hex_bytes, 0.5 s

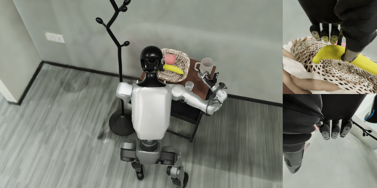R 406 1191 957, 35 -26 90, 94 3 -35, 88, tips -26 -53 133, -33 -165 124, -3 -86 83, 11 -91 81, 23 -97 75. L 147 1294 1066, 72 68 15, -2 -20 98, 28, tips 4 81 134, 4 124 137, 9 90 84, 21 92 80, 32 98 73. Camera 2098, 0 83 55, 100 0 0

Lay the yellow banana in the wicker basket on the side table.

80080080080080080000B8008008008008008008008008008008008008008008008677B684887D7E874CFFF800800800800800800800800800800800800800800800
